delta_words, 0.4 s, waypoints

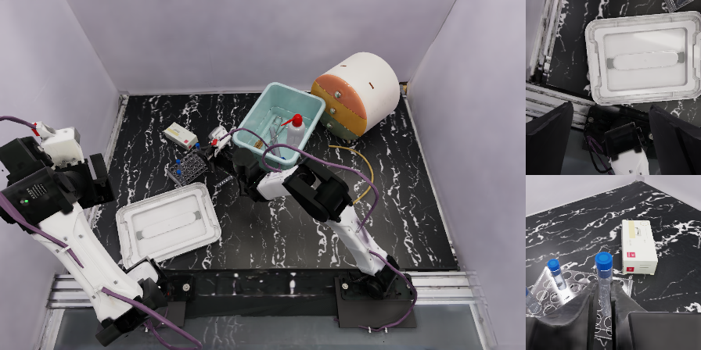R -207 838 579, -82 -6 57, 57 0 82, 11. L -380 622 317, -18 77 61, 96 0 28, 67. Camera 949, -1 86 50, 100 1 0

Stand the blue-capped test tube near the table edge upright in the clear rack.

R right 4 down 18 away 1 tipaway 0 close 11 L right 1 tipaway 1 tipleft 1 open 1
